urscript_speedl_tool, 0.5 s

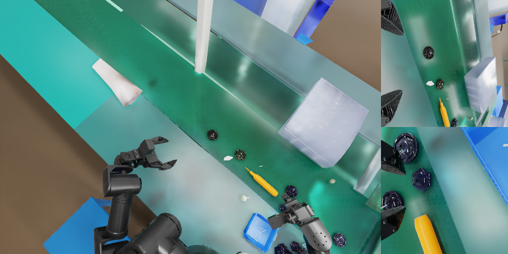R 490 1185 31, 21 96 19, -44 -8 89, 55. L -77 997 257, 74 58 34, 42 -1 -91, 92. Camera 1206, 0 94 35, 100 0 0

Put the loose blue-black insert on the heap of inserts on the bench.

speedl(in_tool([0.044, -0.038, 0.005, 0.04, 0.05, -0.40]), a=5) # right
rq_move(100) # right
speedl(in_tool([0.000, 0.000, 0.000, 0.00, 0.00, 0.00]), a=5) # left
rq_move(0) # left
